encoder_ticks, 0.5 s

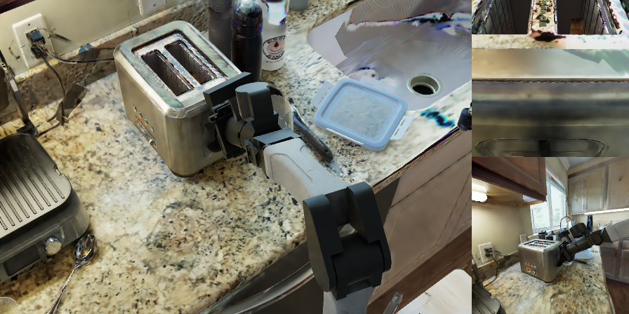R joints -17 99 74 -7 -13 -8, 480 -110 94, 86 -3 -51, -3 -100 0, 0. Camera -186 355 1025, 51 -38 -77, -60 -80 0
1859,3174,2892,1972,1903,1961,0

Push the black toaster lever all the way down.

1857,3163,2898,1936,1904,1957,13
